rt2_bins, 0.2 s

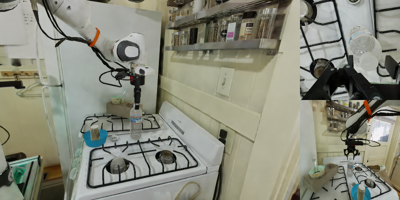R 551 154 213, -1 0 -100, 39 92 0, 55. Camera 254 -528 482, 46 84 -30, 88 -46 5

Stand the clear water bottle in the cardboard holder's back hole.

0 128 128 128 128 128 128 93
